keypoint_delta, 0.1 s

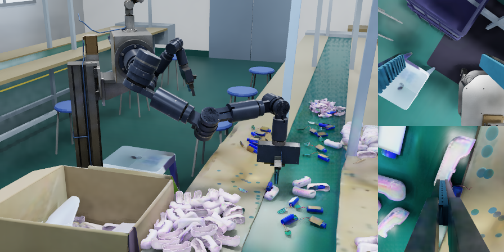R 347 797 1550, 1 100 0, -99 1 16, 0. L 15 699 2516, 27 96 8, 23 2 -97, 91. Base. Camera 852, 0 34 94, 100 0 0

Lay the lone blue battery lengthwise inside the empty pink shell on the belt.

R500501500535499493462500505 L500500500500500500500500500 B500500500
